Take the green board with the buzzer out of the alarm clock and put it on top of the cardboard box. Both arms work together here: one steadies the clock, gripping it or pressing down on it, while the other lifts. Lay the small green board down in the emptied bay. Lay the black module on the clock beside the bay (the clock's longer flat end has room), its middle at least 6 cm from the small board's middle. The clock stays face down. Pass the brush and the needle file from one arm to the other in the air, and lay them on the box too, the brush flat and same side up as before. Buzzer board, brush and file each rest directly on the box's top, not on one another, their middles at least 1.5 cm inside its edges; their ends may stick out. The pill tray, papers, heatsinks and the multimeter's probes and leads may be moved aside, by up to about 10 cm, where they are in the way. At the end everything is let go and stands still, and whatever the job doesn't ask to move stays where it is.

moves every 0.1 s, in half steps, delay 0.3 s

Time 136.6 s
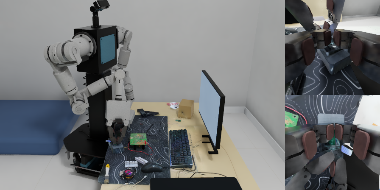C520 R457727641494596472405486471017e393660665 L453721655481522404402506521019e457668836

hold
hold
hold
hold
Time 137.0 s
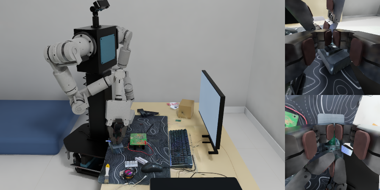C520 R457727641494596472405486471017e393660665 L453721655481522404402506521019e457668836

hold
hold
hold
hold
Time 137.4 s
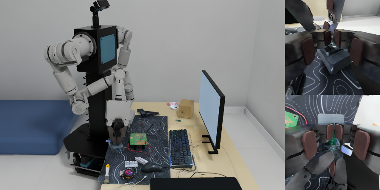C520 R457727641494596472405486471017e393660665 L453721655481522404402506521020e457668836

hold
hold
hold
hold
